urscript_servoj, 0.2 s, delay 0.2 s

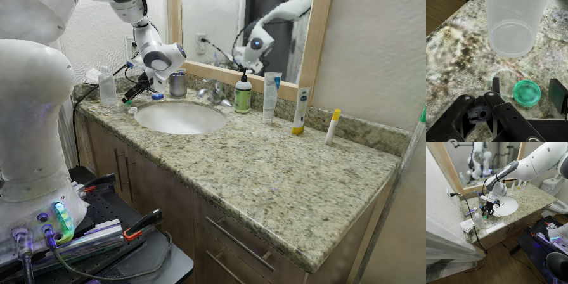R joints 25 44 6 -93 55 120 53, 491 484 23, -40 66 -64, 87 50 -4, 58. Camera -88 -580 388, 66 61 -45, 68 -73 2
servoj([0.4373, 0.7622, 0.1099, -1.6254, 0.9586, 2.0935, 0.9293])
rq_move(88)

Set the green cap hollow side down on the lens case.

servoj([0.4401, 0.7685, 0.1142, -1.6305, 0.9692, 2.1298, 0.8950])
